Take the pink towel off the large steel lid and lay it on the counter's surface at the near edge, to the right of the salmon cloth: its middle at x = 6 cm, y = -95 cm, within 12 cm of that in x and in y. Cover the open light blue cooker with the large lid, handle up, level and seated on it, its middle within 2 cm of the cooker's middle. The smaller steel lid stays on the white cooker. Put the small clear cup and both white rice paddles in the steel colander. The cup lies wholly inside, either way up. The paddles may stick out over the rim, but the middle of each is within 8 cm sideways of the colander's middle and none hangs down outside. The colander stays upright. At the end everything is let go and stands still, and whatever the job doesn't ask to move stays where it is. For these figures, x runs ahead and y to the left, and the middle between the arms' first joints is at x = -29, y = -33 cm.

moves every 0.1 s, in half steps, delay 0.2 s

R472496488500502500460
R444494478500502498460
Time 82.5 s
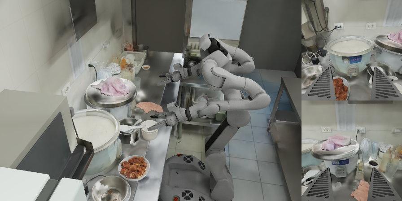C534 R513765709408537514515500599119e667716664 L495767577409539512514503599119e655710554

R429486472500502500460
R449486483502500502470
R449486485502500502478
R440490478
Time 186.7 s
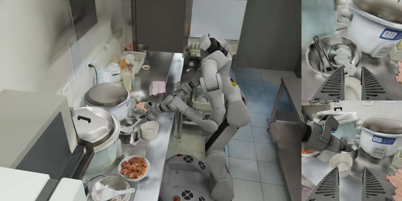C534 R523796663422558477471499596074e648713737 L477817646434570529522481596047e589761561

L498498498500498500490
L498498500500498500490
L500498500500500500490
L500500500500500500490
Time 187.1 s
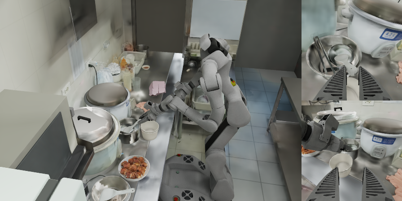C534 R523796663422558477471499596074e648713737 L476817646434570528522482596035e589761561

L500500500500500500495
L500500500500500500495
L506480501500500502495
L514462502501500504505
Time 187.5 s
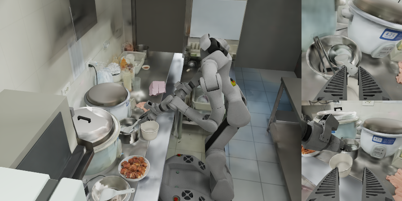C534 R523796663422558477471499596074e648713737 L476817646434570528522482596033e590761561

L529442504499500508500
L538430501498500514500
L543424488495500525500
L543422476493500533500e563472443
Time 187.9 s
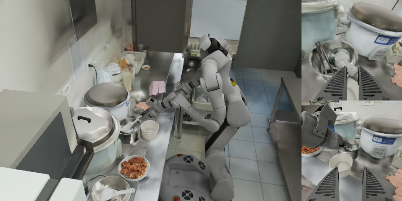C534 R523796663422558477471499596074e648713737 L481806647430565528523483596033e594760558

L546430469493500535500e561464433
L549436473495500535500
L532466481497500521500
L513492492499500506500
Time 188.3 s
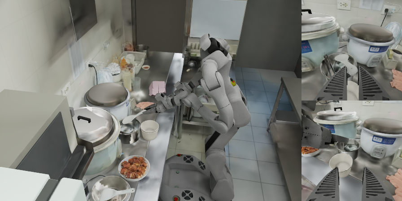C534 R523796663422558477471499596074e648713737 L488790642415547526526494596033e603755550

L499498496
hold
hold
hold
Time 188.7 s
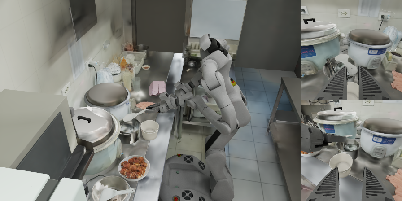C534 R523796663422558477471499596074e648713737 L490789641414545525526495596033e606752544

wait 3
L516500473500496502500
L529500447503492504500
L539502432503490504500
L530504453502492502500e547466475
L530504455502492502500e550464481
L535504445505490503500
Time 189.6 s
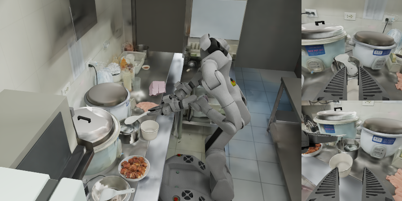C534 R523796663422558477471499596074e648713737 L494788632412542521521494598033e611747539

L541506436505490503500
L530508453502494502500
L524508452500494502500e534464483
L522506438501492504500e538458483
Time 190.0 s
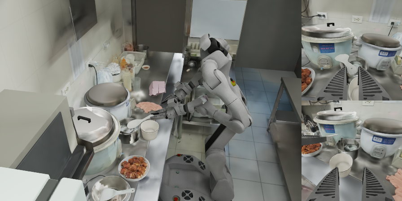C534 R523796663422558477471499596074e648713737 L501788620409539516514491599032e620738533

L526510430504490501500
L520510453502494500500
L514512454502494500500
L505510437502492502500
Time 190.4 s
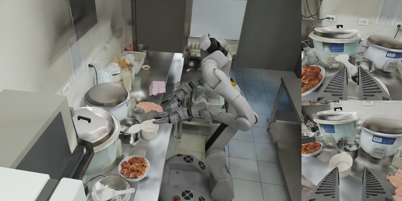C534 R523796663422558477471499596074e648713737 L504789609407536512509491599032e625731529

L506512426505492503500
L505512453
L499514452502496500500e511478492
L491512439502494500500e511478490
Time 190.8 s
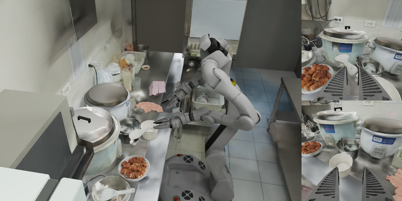C534 R523796663422558477471499596074e648713737 L504790596406534508504489599032e626726525

L492516428502492502500
L495512452
L489512453502496500500
L481512440502496502500
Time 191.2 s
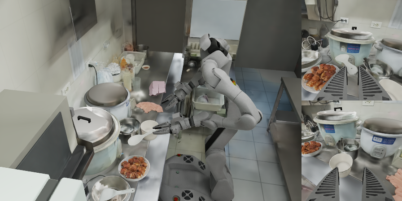C534 R523796663422558477471499596074e648713737 L502792586405532504501488599032e627722523

L478514430502496502500
L487512453
L488512455502496500500e502494498
L481514440502494502500e502496498
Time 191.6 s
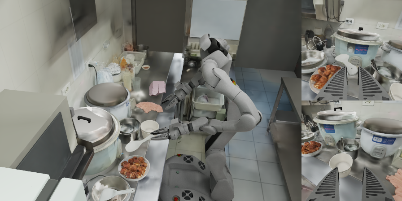C534 R523796663422558477471499596074e648713737 L499794573405531502498487599032e625719520

L478516428502494502500
L485510452
L483508454500496502500
L479512440502494502500
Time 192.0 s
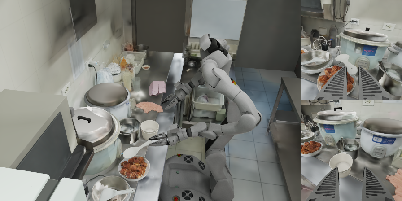C534 R523796663422558477471499596074e648713737 L495796562405530500495486599032e624718518

L476512429503494504500
L483508452
L481508450500496502500
L477510439502494502500
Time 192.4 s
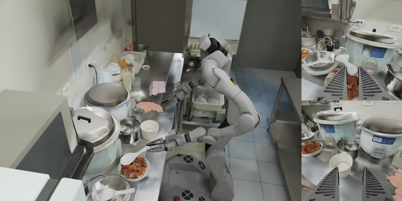C534 R523796663422558477471499596074e648713737 L492798551404529497492485599032e622718517

L474510429502494502500e496506501
L481508452e501506504
L481514452502496502500
L474522443
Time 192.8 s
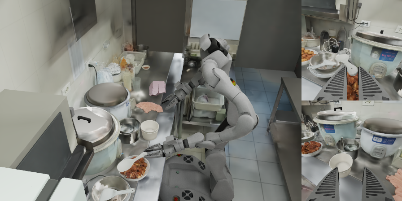C534 R523796663422558477471499596074e648713737 L487800540404528494489484598032e621719516

L464518432500494502500
L473510455
L465514465
L452526460502498502500
